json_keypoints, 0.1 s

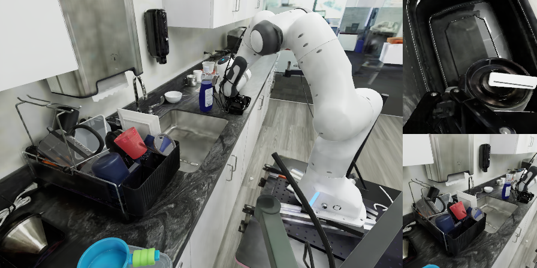R 500 -514 185, -12 -45 -88, -98 20 3, 76. Camera 94 670 741, 42 -74 -53, -87 -49 0
{"arm": {"points": [514.9, -459.4, 290.6, 547.5, -523.5, 183.2, 453.5, -504.2, 186.1]}}

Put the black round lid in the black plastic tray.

{"arm": {"points": [516.0, -460.4, 286.9, 532.9, -520.8, 180.8, 477.5, -509.9, 180.8]}}
